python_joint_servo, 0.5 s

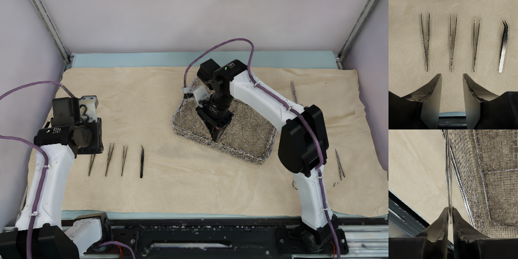R joints 37 123 113 -76 -18 -11, 294 -26 114, -11 29 -95, 74 -62 -28, 4. L joints 8 62 52 -48 4 6, 245 330 139, 54 -1 -84, 1 -100 2, 25. Camera -174 27 934, 52 1 -86, 0 -100 -1
right.servo_j([0.651, 2.149, 1.975, -1.320, -0.309, -0.196])
right.gripper.move(0.004)
left.servo_j([0.133, 1.084, 0.902, -0.844, 0.063, 0.102])
left.gripper.move(0.025)

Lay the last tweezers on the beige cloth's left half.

right.servo_j([0.839, 2.168, 2.005, -1.132, -0.158, 0.454])
right.gripper.move(0.000)
left.gripper.move(0.026)
